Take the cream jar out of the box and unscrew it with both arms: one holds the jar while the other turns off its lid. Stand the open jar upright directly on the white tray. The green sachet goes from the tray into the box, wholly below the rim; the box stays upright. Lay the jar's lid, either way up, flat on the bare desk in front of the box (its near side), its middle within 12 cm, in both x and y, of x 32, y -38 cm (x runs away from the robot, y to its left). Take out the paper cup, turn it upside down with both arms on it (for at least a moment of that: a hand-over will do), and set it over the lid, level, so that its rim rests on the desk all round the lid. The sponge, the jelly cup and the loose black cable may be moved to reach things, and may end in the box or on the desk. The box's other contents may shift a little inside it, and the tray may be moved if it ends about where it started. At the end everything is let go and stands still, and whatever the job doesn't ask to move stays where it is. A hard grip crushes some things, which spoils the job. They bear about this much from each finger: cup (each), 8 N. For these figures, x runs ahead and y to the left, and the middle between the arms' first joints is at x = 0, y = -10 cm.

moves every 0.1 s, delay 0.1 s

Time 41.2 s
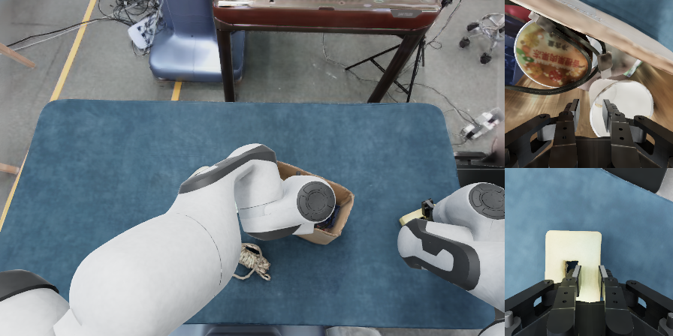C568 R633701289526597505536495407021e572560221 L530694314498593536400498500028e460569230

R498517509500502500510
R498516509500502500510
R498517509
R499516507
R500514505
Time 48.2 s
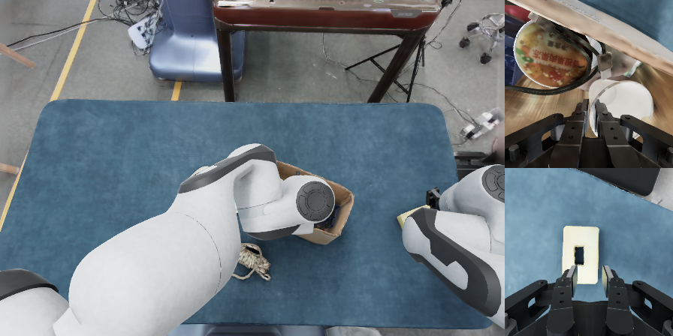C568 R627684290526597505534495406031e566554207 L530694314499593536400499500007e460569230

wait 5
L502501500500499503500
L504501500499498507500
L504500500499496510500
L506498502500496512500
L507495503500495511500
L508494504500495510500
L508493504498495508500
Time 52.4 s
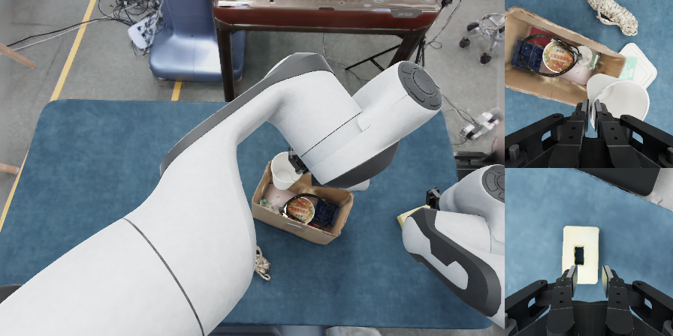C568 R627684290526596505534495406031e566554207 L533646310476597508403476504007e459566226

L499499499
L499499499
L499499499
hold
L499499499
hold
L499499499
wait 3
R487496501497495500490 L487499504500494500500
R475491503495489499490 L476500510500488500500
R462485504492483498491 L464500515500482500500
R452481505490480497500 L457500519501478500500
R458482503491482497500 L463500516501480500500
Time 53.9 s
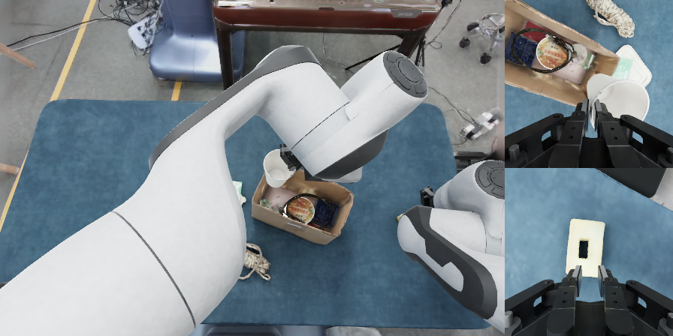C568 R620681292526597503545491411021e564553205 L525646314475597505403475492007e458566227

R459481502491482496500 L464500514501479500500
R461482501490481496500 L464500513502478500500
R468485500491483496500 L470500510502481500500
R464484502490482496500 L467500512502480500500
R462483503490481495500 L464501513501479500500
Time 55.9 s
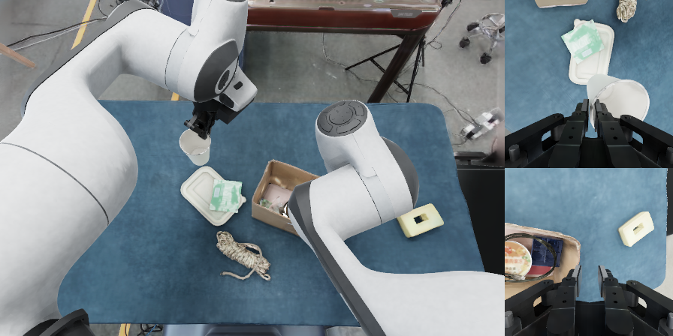C568 R566659299539592493590460484021e552550195 L474651337480597484447475419007e446568236

R473489508493487497500 L474521524501480500500
R476495507493489497500 L471523525501479500500
R479502507494491497500 L469525526502479501500
R483506507494493497500 L473523525502481501500
R486517508495495498500 L471524527502480501500
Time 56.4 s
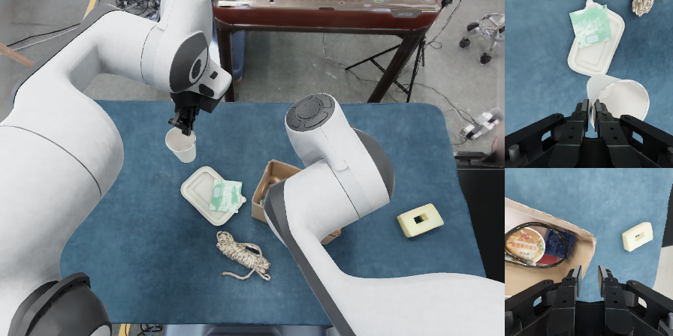C568 R558656299542591494591458498021e551550195 L462657342484596479467474409007e443572242

R489527508495496498500 L470525529503479501500
R492529509496497498500 L472523528503480501500
R493534510497498498500 L470525529503479501500
R495536510498498498500 L468526529503478501500
R496532509 L472524527503481501500
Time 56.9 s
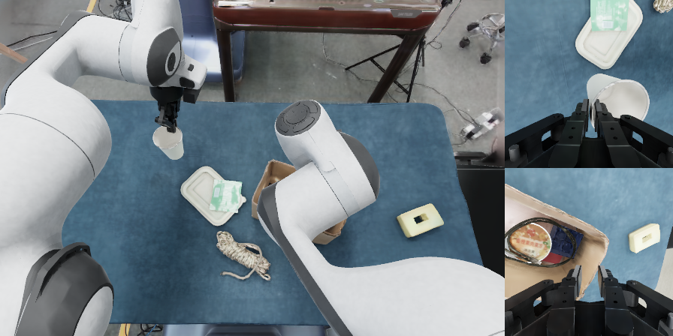C568 R556663299541591491591459503021e550551199 L450664348489596476488474404007e440576247

R497524509500499497500 L472524528502482502500
R499515508501500497500 L473524528502482502500
R499509508501500497500 L477528526502484502500
R499506508501500497500 L481533522502486502500
R499506508501500497500 L488540518502490502500
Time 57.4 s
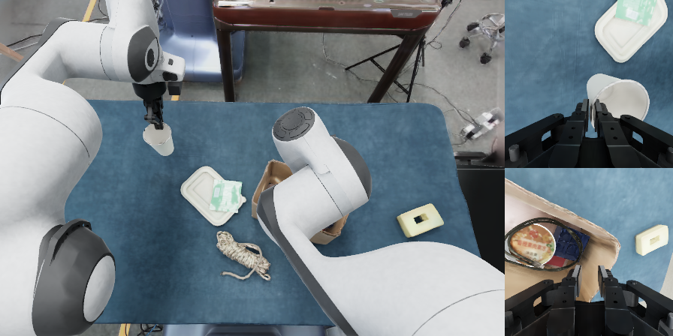C568 R555668299541591490591459503021e550552203 L440671353494596474506475403007e437583253

R499506508501500497500 L494546515502493502500
R498506508 L499546513502495502500
R497506507 L500544511502496502500
R497503505 L500540510503497502500
R498501504 L500536509503497502500
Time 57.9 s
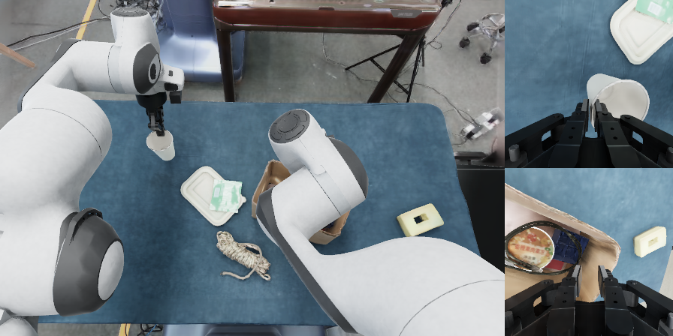C568 R555670301544590491590457503021e550552205 L439685355494596474510474404007e437588257

R500499503 L500529508503497502500
R501498501 L500524506502497501500
R502497499 L500520505502497501500
R502498498 L500518505502497501500
R502498497 L500515506503497502500
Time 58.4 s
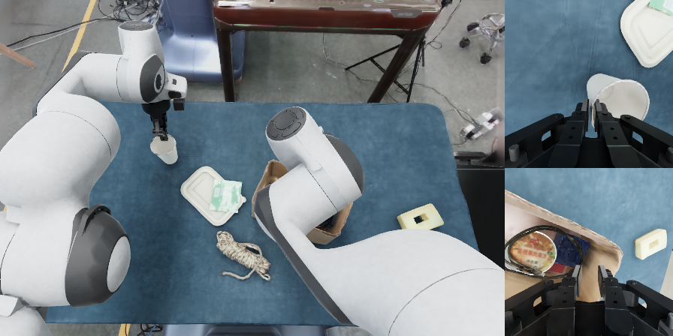C568 R555670302544590492590457503021e549553206 L439692356494596474510474404007e437591259

R502498497 L500513506503497502500
R502498497 L500511505503497502521
R502498497 L500509505502498501521
R501498498 L500509504502498501520
R501498498 L500508503502498501507
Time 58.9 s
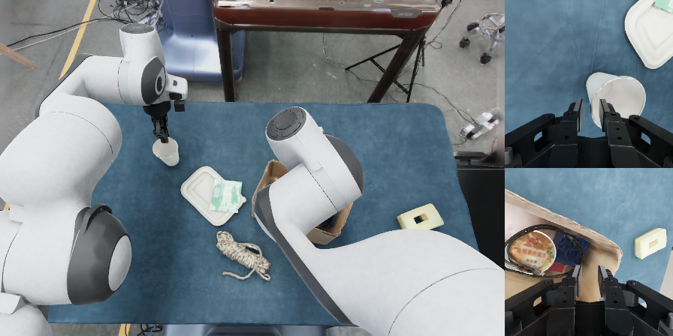C568 R555670302544589491590456503021e549553206 L439693357494597475511475404028e437592259

R501498499 L500506502
R501498499 L500503501
R501498499
R501498499
R500498499
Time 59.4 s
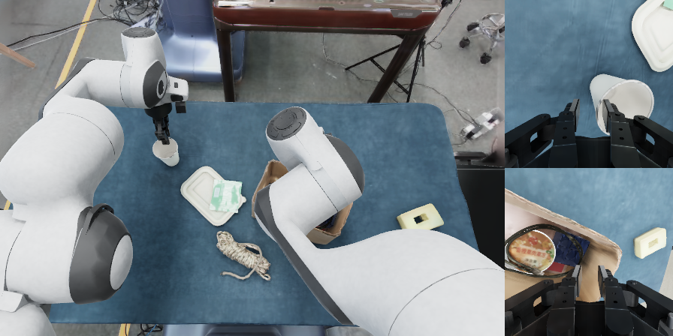C568 R555670302544589491590456503021e549553206 L439695357494597476512477404027e437593260

L499498500
L499498500
L500486503
L501475506
R500501498 L503465508
R500502498 L505458506498500499500
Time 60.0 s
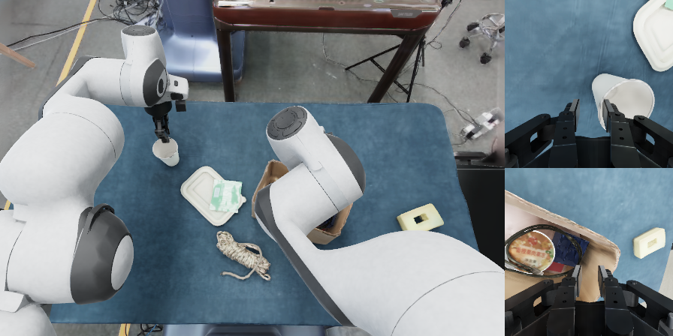C568 R555669302544589491590456503021e549552206 L439692359494597477512478403027e437592259

R500502498 L510463500496500497500
L515472495494499494500
L526482488491499489500
L536488482488498485500
L529493485490499487500
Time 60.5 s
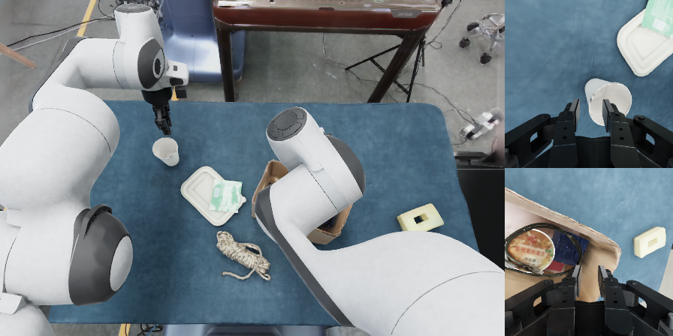C568 R555670301544589491590456503021e549552206 L446682357502596471513471405027e437592259

L530495486490499486500
L532496486489499484500
L528497488490499485500
L531496487489499484500
L534495486488499482500
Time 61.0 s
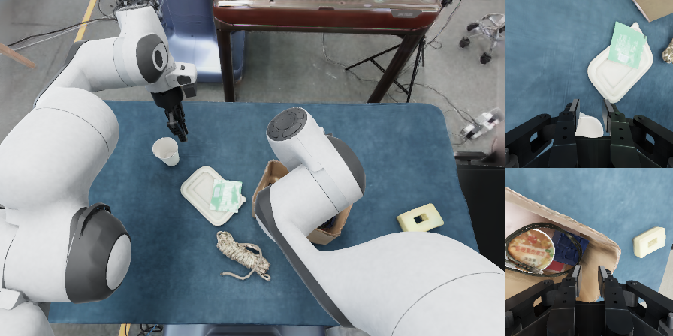C568 R555669301544589491590456503021e550552206 L457681351516591461509459409027e436594260

L529495488490499485500
L532498487489499484500
L535501486489499482500
L537510485488498481500
L536519486488498482500
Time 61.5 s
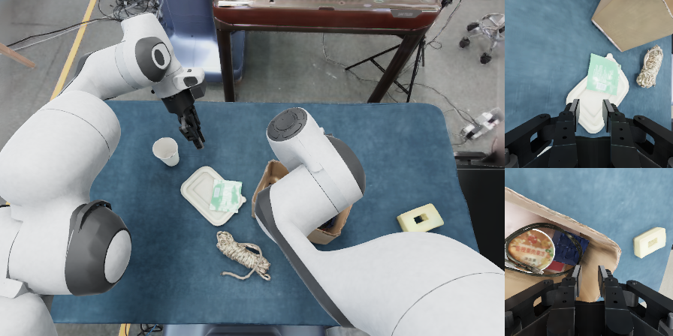C568 R555670301544589491590456503021e550552206 L472681343535579450502446416027e435599263

L527519490490499486500
L522521492491499487500
L519518495493500488500
L516515496494500489500
L514512497495500490500
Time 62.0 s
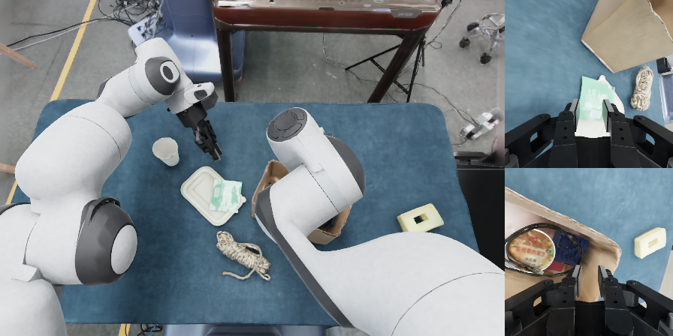C568 R555670301544589491590456503021e550552206 L482691339546568443497437422027e434606265

L509506499496501492500
L507504500497501492500
L506502501497501492500
L506501501497501493500
L505501500497501493500
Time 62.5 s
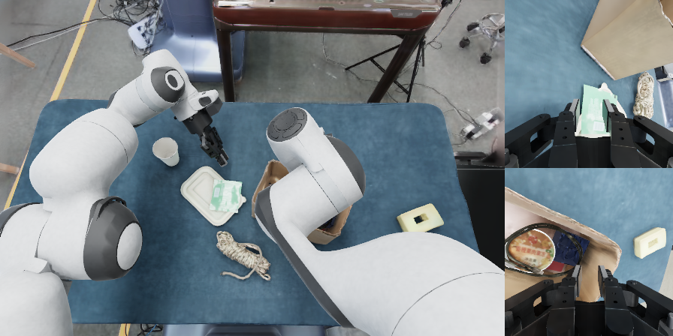C568 R555670301544589491590456503021e550552206 L485696338550563441494434425027e434610267

L505501500498501493500
L505501500498501493500
L504500500498501493500
L502498501498501494500
L501497502499501494500
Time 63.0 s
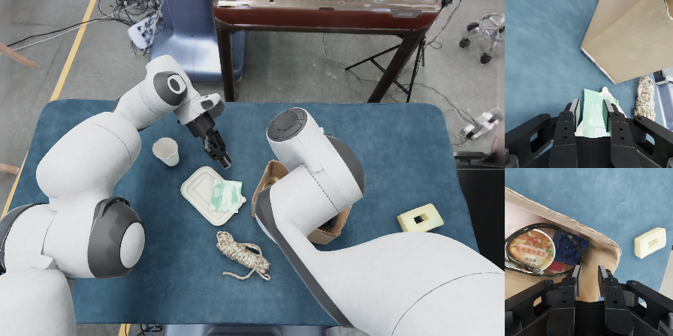C568 R555670301544589491590456503021e550552206 L487698337552561440493433426027e434613268

L499495503499501495500
L499494502499501495500
L499493502500502495500
L499493502499502495500
L499495502500501496500
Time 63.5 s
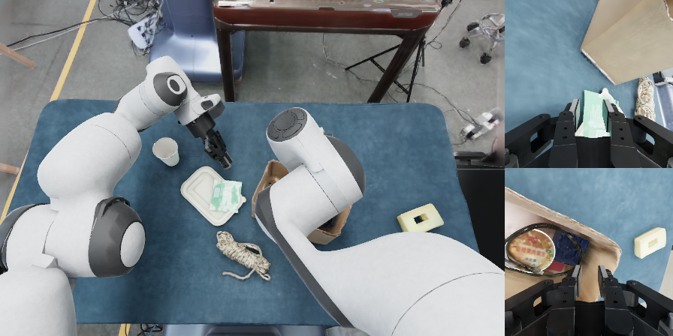C568 R555670301544589491590456503021e550552206 L488698337553559439491433427027e434614268

L498498502
L499501501
hold
hold
hold
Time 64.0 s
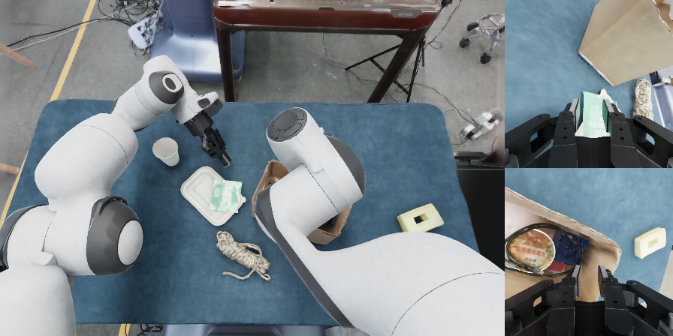C568 R555670301544589491590456503021e550552206 L487697338555557439489433427027e433616268

hold
hold
hold
R503511499 L500510498498499502490
R505522498500501500500 L502519496496498503490
R508533496499502500500 L504526494494497503491
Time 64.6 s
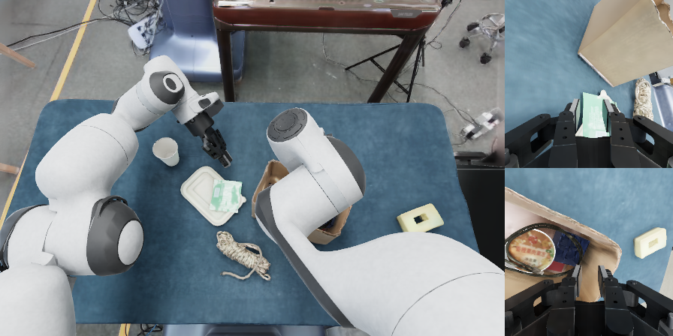C568 R555671301543590492590457503021e550553206 L487698337555557439489432427018e433617268

R510540496499503500500 L505530494494496504500
R510541499499503499500 L508526494495496504500
R509541501499503499500 L509520495497496504500
R507534503500503498500 L511514496498496503500
R506528505 L512509495499496503500
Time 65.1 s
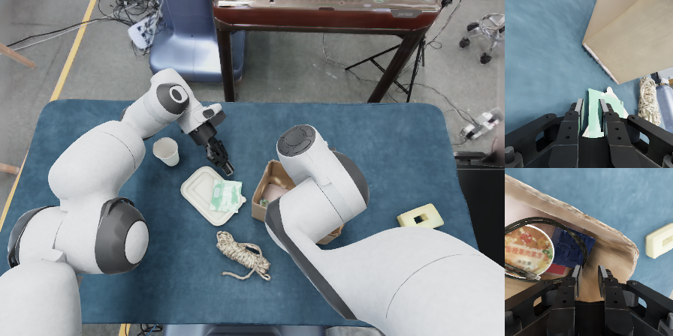C568 R558682298541591489591459501021e550554210 L489706334554555436490429430018e434621269

R505523505 L511506494499496503500
R505521505 L511505492499496503500
R505521504 L510502490499496502500
R506522504 L509500489499496502500
R506522504 L507498488499496502500
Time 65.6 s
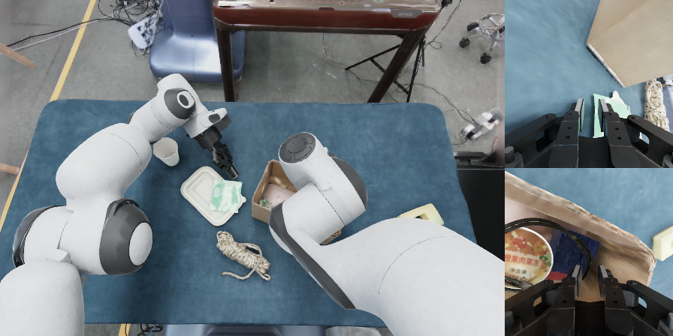C568 R560688297541591489591459501021e550555214 L492709332554555436491429430018e435620269

R506521504 L506498487499497502500
R505518504 L505498487499497502500
R503514505 L504499487499497502500
R502510505 L504500486500497502500
R502508505 L503501487500497501500
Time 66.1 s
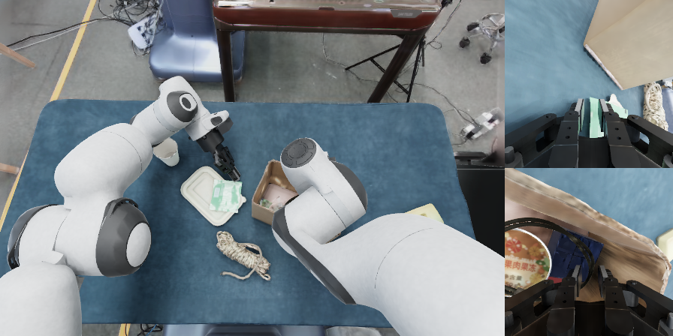C568 R560692297541591489591459501021e550556216 L494709330554555436492428431018e435617268

R502508505 L503502486
R502508505 L503502484
R502507505 L502503486
R501506504 L502503487
R501504504 L501503489
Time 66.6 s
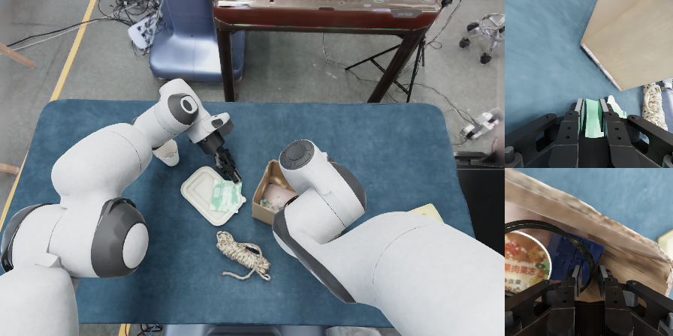C568 R561693297542590489591458500021e550556218 L494709328554555437492428431018e435615268

R501501503 L501503490
R500499503 L500503491
R500497502 L500503491
R500496501 L500502491
R500497499 L500502491
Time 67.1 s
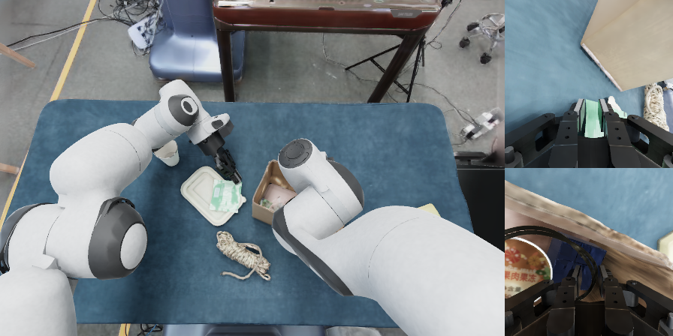C568 R561694299542590489590457500021e550557219 L495709328555556438493429430018e435613267

R501498498 L499502490
R501498497 L498503492
R501498497 L498503495
R500498498 L498503497
R500498498 L498502499
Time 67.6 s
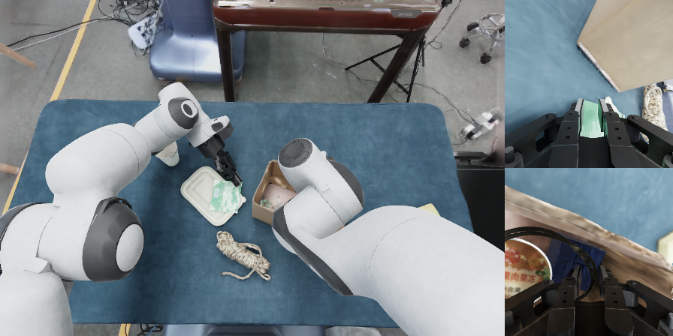C568 R561694299543590489590457500021e550557219 L495709325555556438494429430018e435610267

R500498498 L498502499
R500498499 L498502499
R500498499 L498502499
R499498499 L498502499
R499498499 L498502499
R499498499 L498502499
R499498499 L498502499
R499498499 L499502499
R499499499 L499502499
R499499498 L499502499
R499500498
R499500498
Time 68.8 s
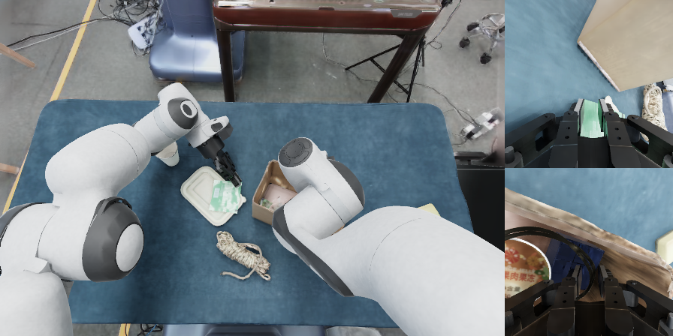C568 R561693299543590489590457500021e550557219 L494709325556555438494428431018e435610267

R499501498
R499501498499499500479 L500502500499501500482
R499500499499499500479 L500502500500501500482
R499500499500499500480 L500502500500501500482
R499500500500500500489 L501503503501500501490
R499500500500500500489 L502503503501500501491
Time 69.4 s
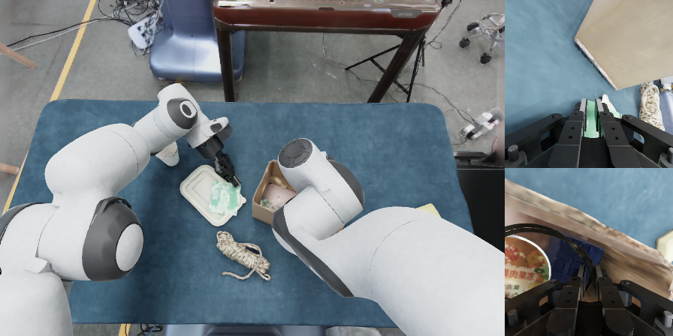C568 R561694298543590489590457500011e550557218 L494709324555555437494427431009e435610267

R500500500500500500489 L502503503501500501491
L502503503501500501491
L502503503
L502503503
L502503503
L502503503
L501503504
L501503504
R498494499 L501495502
R496487498 L501488501
R495479498 L501481499
R494474497 L501473497
R493463497 L500464492
R492455496 L499457487
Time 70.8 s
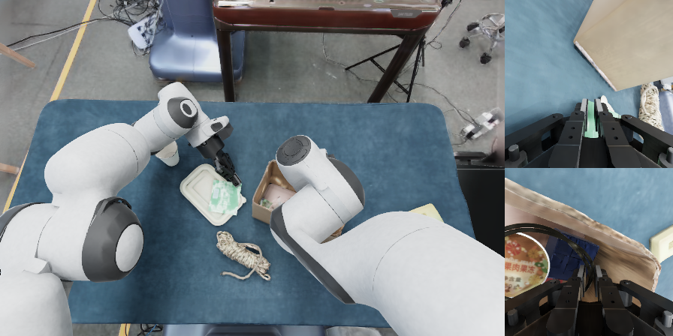C568 R561687298544589489590456501011e550555214 L495707325555555437493428431007e435608266

R492448496 L498452479
R491443497 L497449474
R491444499 L497445476499499501495
R491446500 L497442480
R492455501 L498436486
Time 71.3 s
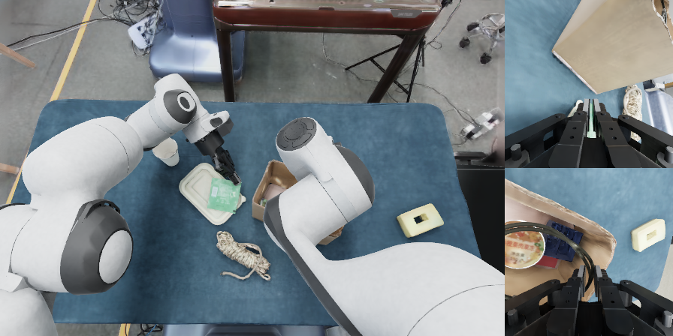C568 R559667296545589490589455501011e550551202 L494695321553557437493430429003e435598262

R492463501 L498431489497497499500
R493478502 L499440490496497499500
R493490502 L500451490496497499498
R494498503 L501463489496497499498
R494501503 L502470488495497499498
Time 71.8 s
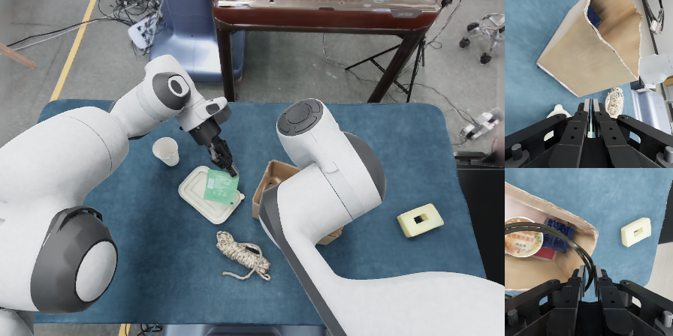C568 R559657296545589490589455501011e551550195 L494681322553559438493431428002e434590258

R494502503 L502472488495497499498
R495501504 L502471489495497499498
R497501504 L502471490496497498498
R498502504 L501472490496497498498
R500503503 L501474490496496498498
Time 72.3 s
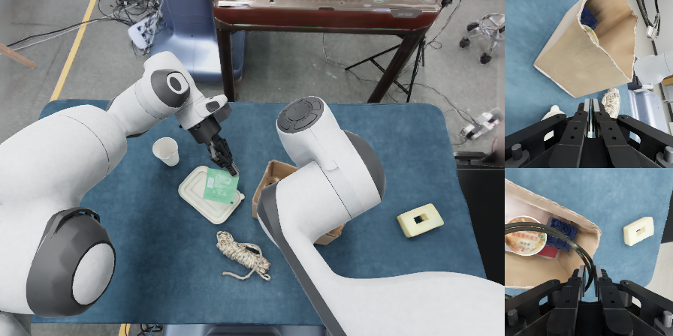C568 R557657296543590490590457500011e551550195 L494679322552558438493430428002e434589258

R500504503 L501476490496496499498
R500503502 L502477490496496499498
R501502501 L503477489496497499498
L502479490496497499498
L501485492498498499498
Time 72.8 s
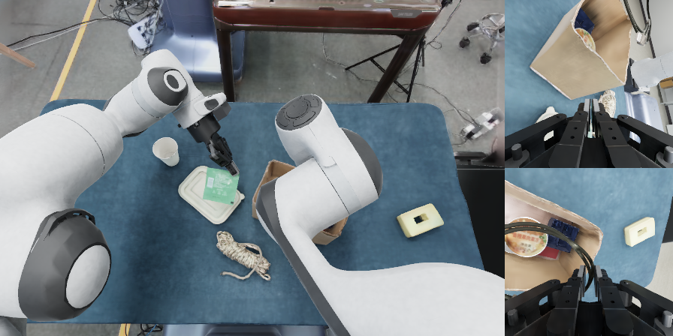C568 R557658297543590489590457501011e551551197 L494675320554556438494429430002e433587257

L500493496
L500499498
L500503500
L501504502
L501504503
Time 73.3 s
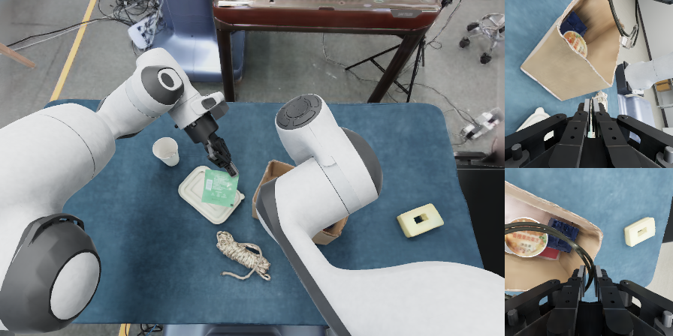C568 R557658297543590489590457501011e551551197 L494672318555555437494428431002e433584255

L501503505
L501503505
L501503505
L501503505
L501503504
L501502503
L501502503
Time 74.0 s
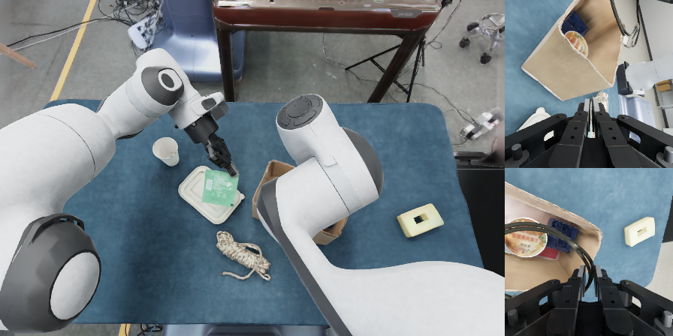C568 R557658297543590488590457500011e551551197 L494672319555556438495428431002e433584255

L501502503
L501501502
L501501502
hold
hold
hold
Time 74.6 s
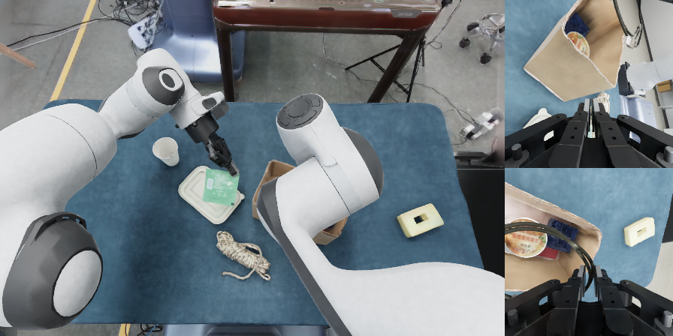C568 R557658297543590489590457500011e551551197 L494673319555556438495428431002e433585255

hold
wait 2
R514501494
R528500489501500500490
R533499487
R541498486503499500490
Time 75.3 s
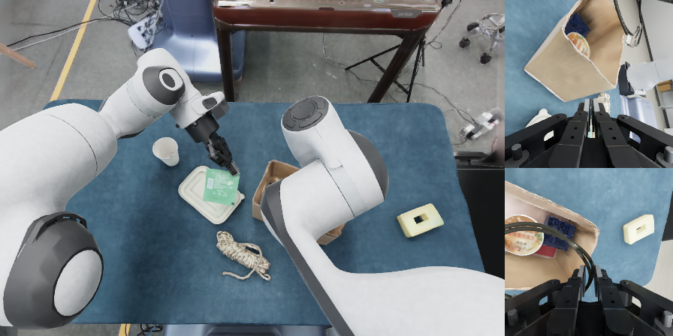C568 R560658295542590487590457500011e551550195 L494673319555556438494428430002e433585255

R545498486504498500490
R549498485504498500490
R540499488504498499490
R541499488504498499490
R542499488504497499490
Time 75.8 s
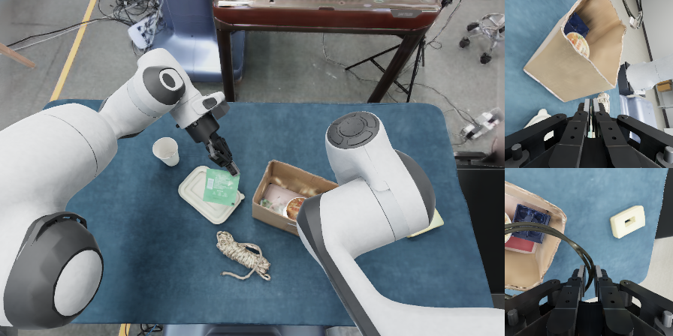C568 R575658288541590489591458498011e554550186 L494673319555556438494428431002e433585255

R547498487504497499490
R540498490503497499490
R541498489504498499490
R542497489504498498490
R546498487504498498490
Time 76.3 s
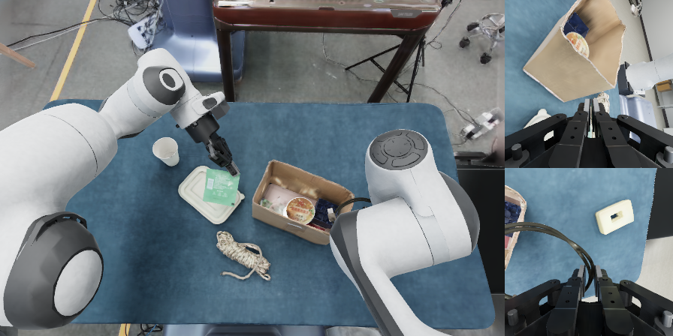C568 R589658282541591491591459497011e556550179 L494673319555556438494428431002e433585255

R548502486504498498490
R548506485504498499490
R539516489503498499490
R530525492502498499490
R519536497502498498490
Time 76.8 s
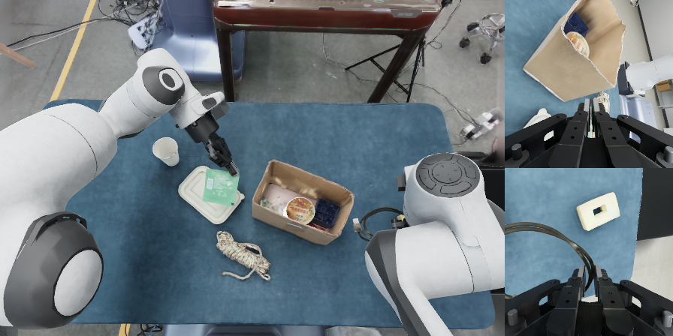C568 R603661276540591494591459496011e557550176 L494673319555556438494428431002e433585255

R512545501501498498490
R509548504
R508553506
R509555508
R510556509
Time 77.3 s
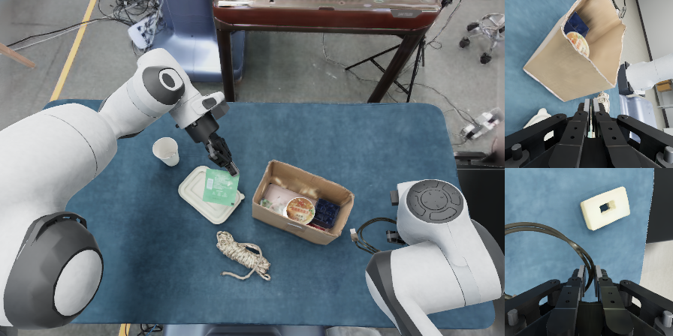C568 R603675274541591496591459497011e558550183 L494673319555556438494428431002e433585255

R510558508
R510559508
R510547507
R510543508
R511538510
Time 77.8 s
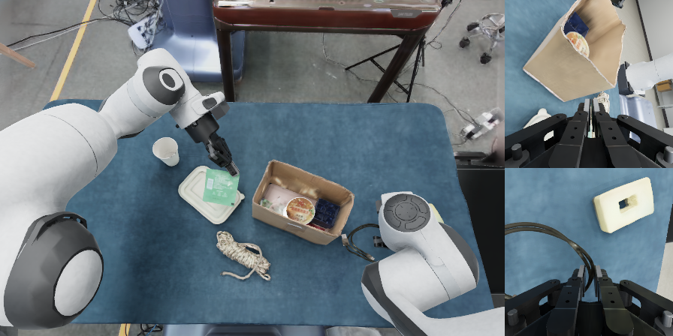C568 R603692273541591495591459497011e560551199 L494673319555556438494428431002e433585255

R511537511
R510539510
R509536510
R509532510
R509527510
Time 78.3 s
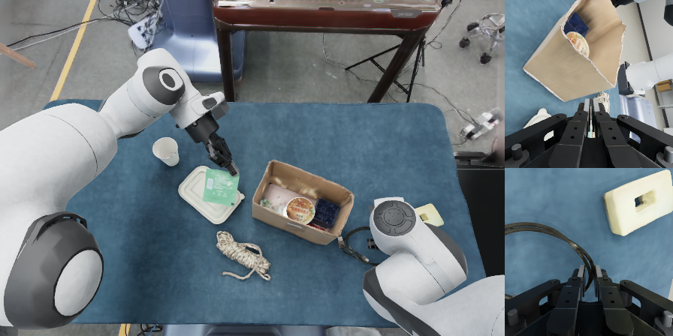C568 R603701274542591495591458497011e562553208 L494673319555556438494428431002e433585255

R509524510
R508519509
R508515508
R507512508501499500517
R507511508501499500517
